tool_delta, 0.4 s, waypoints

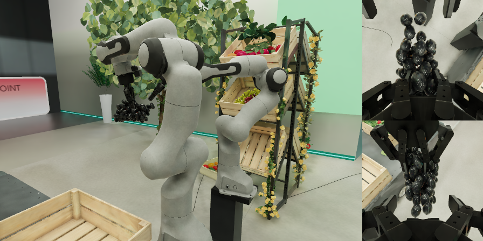R -155 120 1140, -65 76 -2, -3 0 100, 85. L -246 151 1120, 21 98 1, 3 0 -100, 33. Camera 625, 0 20 98, 100 0 0

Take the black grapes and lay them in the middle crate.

R501498572499500501500 L500500500500500500467
